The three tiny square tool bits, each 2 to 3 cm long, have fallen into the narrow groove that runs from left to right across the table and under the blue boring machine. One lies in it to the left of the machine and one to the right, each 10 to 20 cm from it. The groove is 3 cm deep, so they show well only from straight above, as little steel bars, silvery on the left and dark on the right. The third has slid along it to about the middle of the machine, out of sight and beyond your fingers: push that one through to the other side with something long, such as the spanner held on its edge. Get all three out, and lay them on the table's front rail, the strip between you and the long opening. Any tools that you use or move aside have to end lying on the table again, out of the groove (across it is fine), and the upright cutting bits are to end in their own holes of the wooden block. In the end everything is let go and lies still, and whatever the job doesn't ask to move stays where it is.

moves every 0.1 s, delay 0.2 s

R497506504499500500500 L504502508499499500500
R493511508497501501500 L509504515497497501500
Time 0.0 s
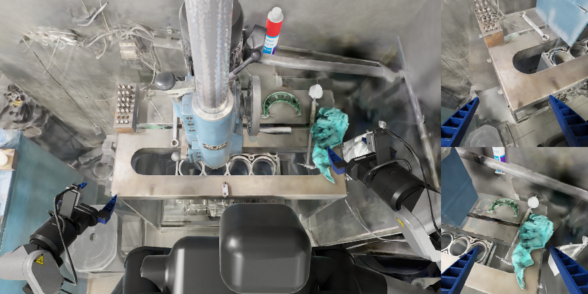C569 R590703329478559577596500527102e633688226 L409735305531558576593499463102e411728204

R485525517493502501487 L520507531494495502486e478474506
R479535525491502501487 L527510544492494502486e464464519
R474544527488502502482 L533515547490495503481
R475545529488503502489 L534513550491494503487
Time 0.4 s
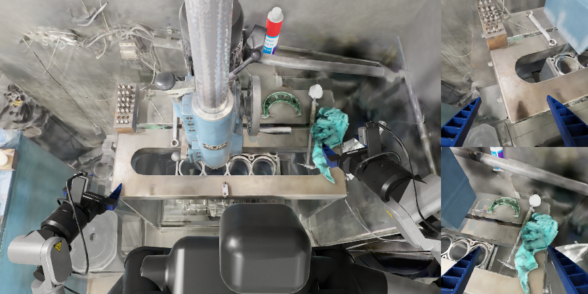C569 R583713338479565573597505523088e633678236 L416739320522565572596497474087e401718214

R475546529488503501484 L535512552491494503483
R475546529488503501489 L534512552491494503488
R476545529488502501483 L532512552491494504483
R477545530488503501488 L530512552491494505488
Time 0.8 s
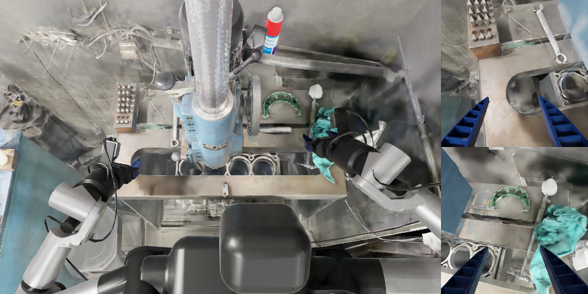C569 R573728349480574564598512518070e629665254 L428743339513574566599495485067e390704235

R478543529489504502485 L525511552490492505484e521519594
R479541528490503501490 L535510562490490504489e537545605
R486531520492502501491 L540506559491493504490e541534597
R491520513495501500500 L542502550493497504495e541516582
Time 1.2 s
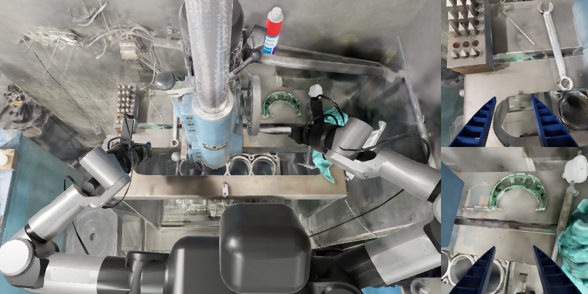C569 R564745362480583552598517511050e617658276 L434749353505581558600496496047e391695263

R496508507 L530496531497500503500e528502549
R497502503 L512495511
hold
hold
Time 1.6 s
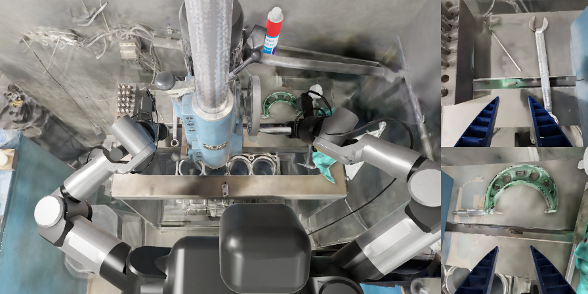C569 R561750365480585549598517509045e611658284 L444750366501585553600500499042e400701283

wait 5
R499504502494501498500 L499504503494499500500
R498508505489502495500 L499508505488499500500
R497513512483503492500 L500512510480498499500
R496517514477504490500 L500516512474497499500e539473541
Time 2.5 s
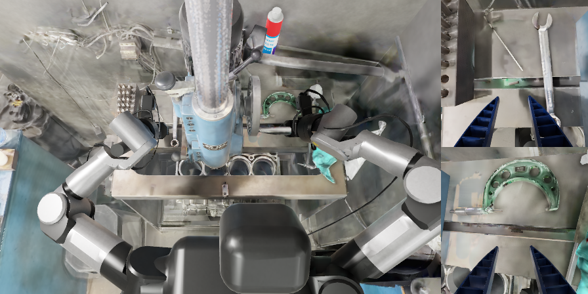C569 R561752366485591538599513506045e603661292 L443753367500591541600500500042e407699290

R495518516478504490500 L500515514476497499500
R495519515480504491500 L497513514479497500500
R498523510488503495500 L499518508486498500500
R498526506494502498500 L498520506494499501500
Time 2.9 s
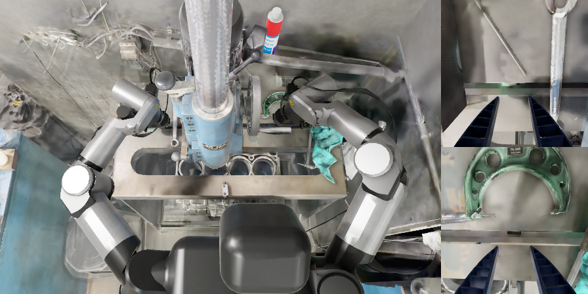C569 R559760370499600509600501500045e585670305 L443760371501600509600499503042e421694302

R501524501496501499500 L500522502497500500500
R500520501 L500520501e509501504
R499513500 L499514500e505497502
R498508498 L497506500
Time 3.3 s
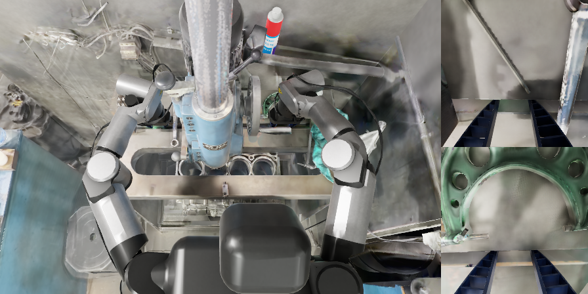C569 R559768372501600505600500499045e578680310 L444768372501600505600499504042e430694307

R499503499499500500469 L499501500499500500467
R500502499499500500469 L500500500499500500467
R499502499499501500482 L501500500500500500481
R500502499499501500489 L501500500500500500487
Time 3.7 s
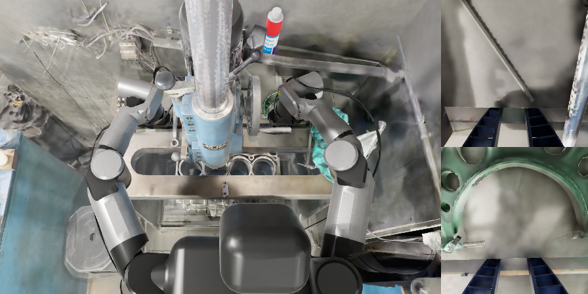C569 R559769372500600505600500499026e579684310 L443769372500600504600500504023e431693307

R500502499499500500489 L500500500500500500487
R501502498499500500489 L500500500500500500487
R501501499
R501502499
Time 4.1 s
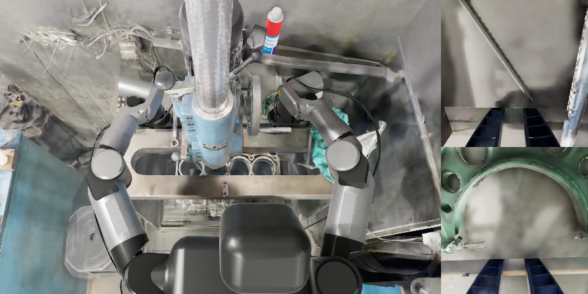C569 R559769372500600505600500498026e579685310 L443769372500600504600500504023e431693307

R501502499
R500501499
R501501499
R501502499
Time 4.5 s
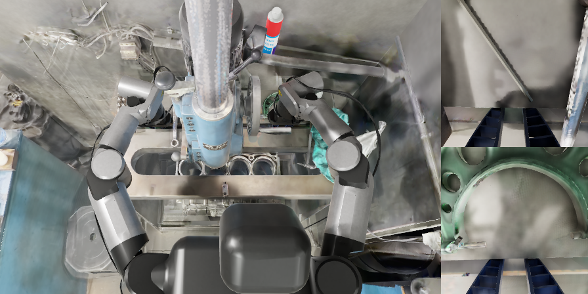C569 R559769372500600505600500498026e579685310 L443769372500600504600500504023e431693307

R501502499
R500501499e499496500
R500501499e499496500
R501502499
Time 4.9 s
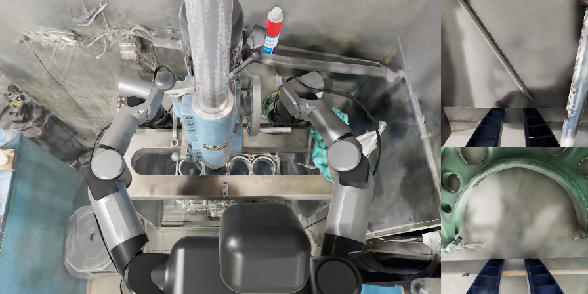C569 R559769372499600505600501498026e579685310 L443769372500600504600500504023e431693307

R501502499
R500501499
R500501499
R500501499
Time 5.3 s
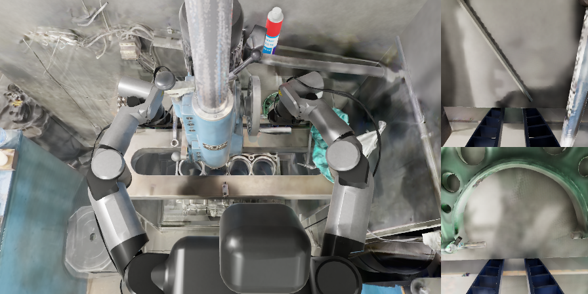C569 R559769372500600505600501498026e579685310 L443769372500600504600500504023e431693307

R501501499
R500492499 L500492499
R500483499 L500483499
R500468499 L500471499
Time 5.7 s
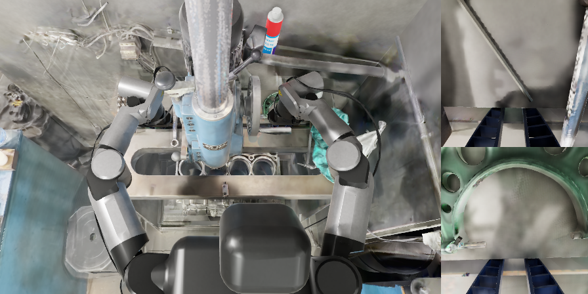C569 R559768371500600504600500498026e580683310 L443767372500600504600500504023e430691307

R501460499502499500490 L500464497
R511466484503493500490 L494470480502502500490
R521475467503487500490 L487479462503503500490
R527482454502483499490e555462466 L483488448501503500490e446474458
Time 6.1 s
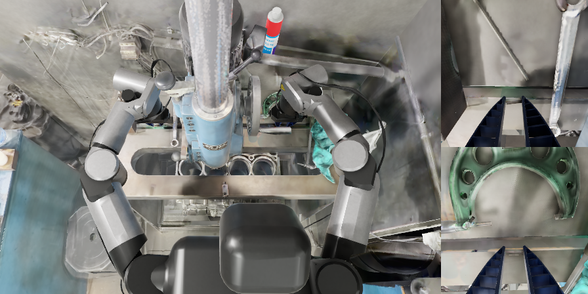C569 R562756365500600505600500505026e589675304 L442755366500600505600500503023e421684300

R524486449502481499490e548465462 L484492443501503500490e454474454
R519491444502479498490 L484496440
R510495441502477498490 L488500440
R503498439501476498490 L490503439
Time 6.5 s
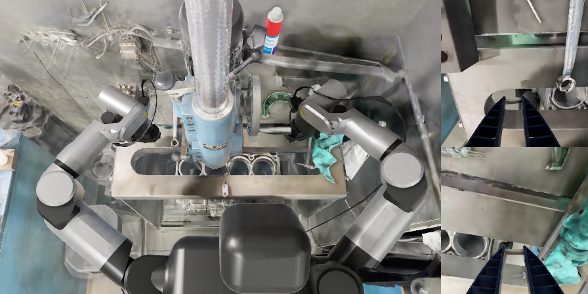C569 R570753343500600506594498533026e607665291 L435752343500600507600500500023e404676283

R502499440501476499490 L490503439
R502505451502480499490 L492509449
R502510461502485499490 L494516460
R501514477501492500490 L496519476
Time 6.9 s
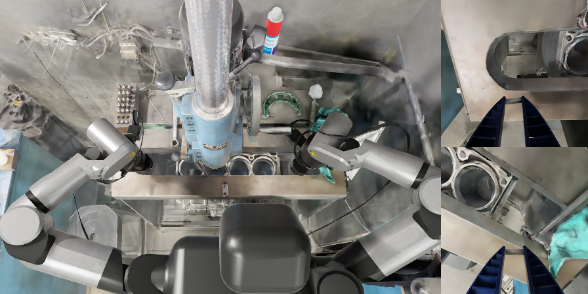C569 R571754322500600506581497558026e617663281 L432753322500600507600500499023e395673268

R501516491 L498519489
R501511500 L499513496
R501506501 L499508498
R500501504502500499514 L500504500500500500514
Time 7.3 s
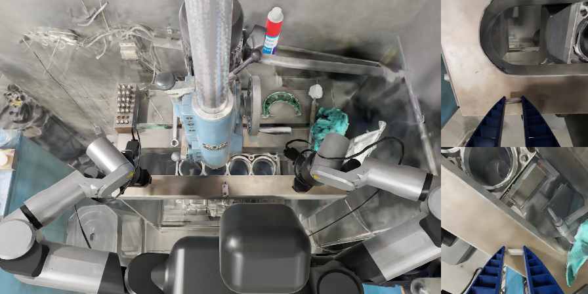C569 R571761314499600506577497563026e620663277 L431760316500600507600500499023e393672262

R500499504501500499511e497496501 L500502499500500500511
R500498504501499500507 L500501499500500500507
R500497505
R500497505
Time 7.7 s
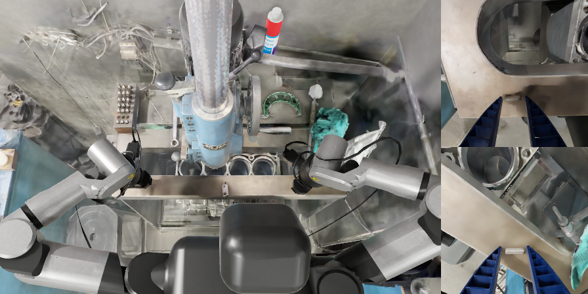C569 R571762314499600506577497563036e619663278 L431761316500600507600500499033e393673262

R500497505
R500498504
R500498503
hold
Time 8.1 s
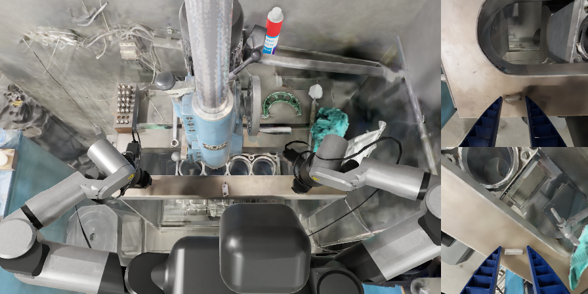C569 R571761315499600507577496564036e619663278 L431761316500600507600500499033e393673262

hold
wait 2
R500493500 L500492502
R500485500 L500483503
R495472499502496501500 L505474515504500499500
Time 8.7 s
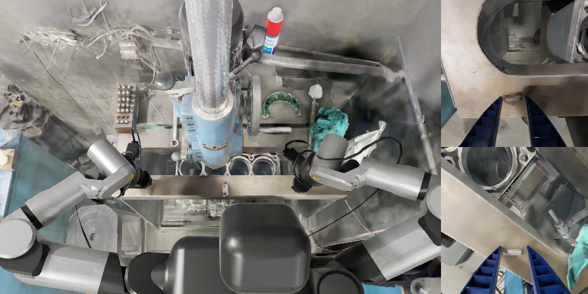C569 R571759315500600507577496564036e620662276 L431759316500600506600500499033e393672262

R490463499504493502500 L509471525507499498500
R477468496508483505500 L518483540513498495500
R468476494511473507500 L525497552517497493500
R462481490512469508494 L527504553517497493500
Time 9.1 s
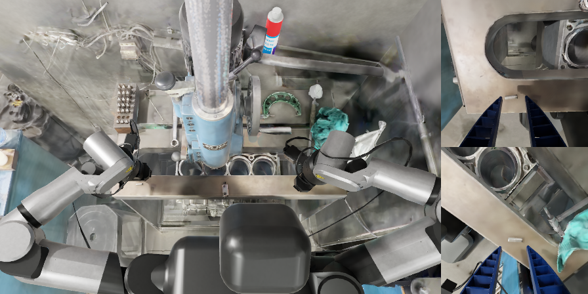C569 R565747314493599514564494577036e622660271 L436751329505598521600495502033e394672265

R459482489513468509494 L527505552517496493500
R460483488513468508494 L526505552517496492494
R461483488512468508500 L526505553518497492494
R471487491509477506500 L525506550517497493495e501554521
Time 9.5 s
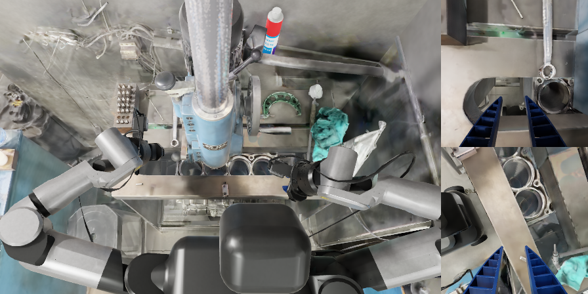C569 R550740311474594524529484594030e624659266 L446752349513589543599484505031e396677271

R482492495506486504500 L525506547516497494500e503594519
R491497497502493502500 L519505543514495492500e505592512
R498500498 L510505537512493491500e507577506
L499505519505494494500e505542500
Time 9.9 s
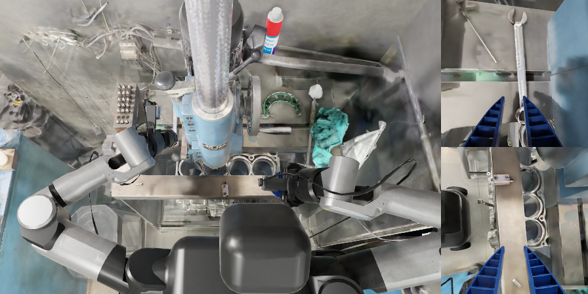C569 R542736309463589525506476597028e625660263 L457753366518577561597477500027e397691278

L499503504
hold
hold
hold
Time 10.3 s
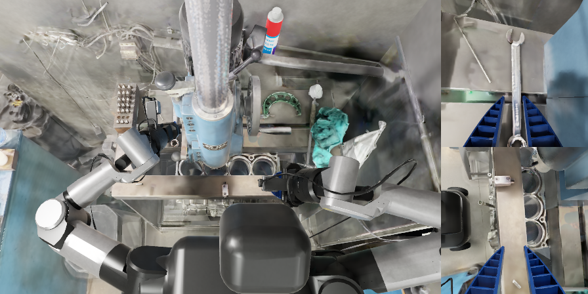C569 R542736309463589524506476597028e625660263 L457754371519574565596472504027e399706280

hold
L503506502
L505513505
L506517505e510527503
L505517505e512531502
L504511503
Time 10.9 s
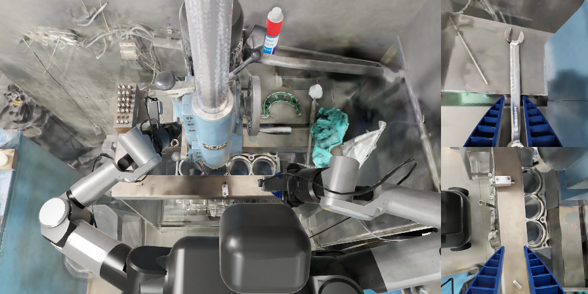C569 R542736309462589524506476597028e625660263 L459758373518574565596473503027e400709280

L501506501
L500502501501500500473e504512499
L500501500500500500473e504511499
L500501499500499500485
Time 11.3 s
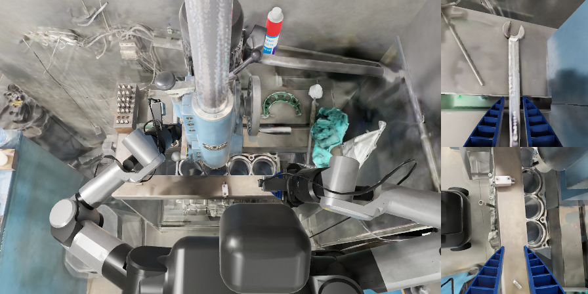C569 R542736309462589524506476597028e625660263 L460761373519573565596473503016e403716280

L500501500500499500485
L500501500500500500484
hold
hold
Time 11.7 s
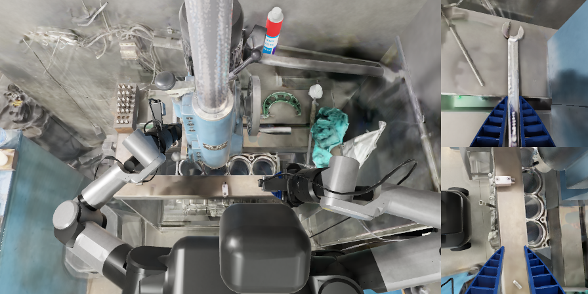C569 R542736309462589524506476597028e625660263 L460761373518573565596472504016e404718280

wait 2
L498493497
L497486496
L495482495e499504496
L495480494e499507494
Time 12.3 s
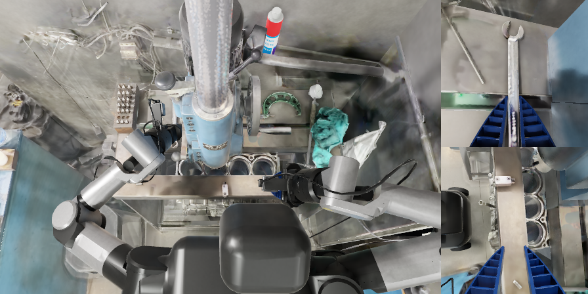C569 R542736309462589524506476597028e625660263 L459760372518575564596473505016e403718279

L498488496
L500493500
L500496501
L500496501
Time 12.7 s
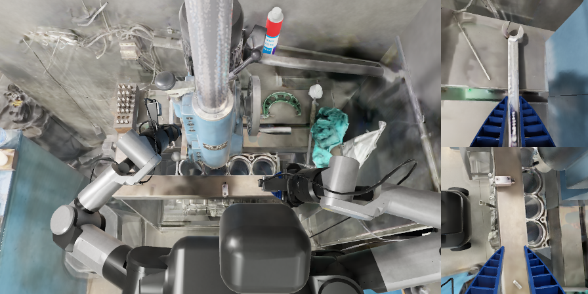C569 R542736309462589524506476597028e625660263 L457756370518574565596472505016e403719278

L500497501
L501497502
L501497502
L501497501
L500499501
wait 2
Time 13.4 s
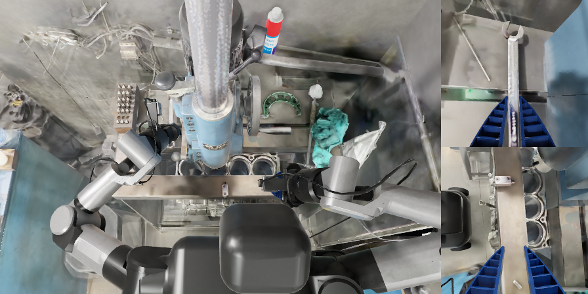C569 R542736309462589524506476597028e625660264 L458755370518574565596472504016e402718278

hold
R498500499498503500500 L497500494500505503490
R497501499496506501500 L493500489500509506490
R496501499495507501500 L483499474502519513490
R496502499494508500500 L475498461503529518490
R497502499495508500500 L467498452504532519490
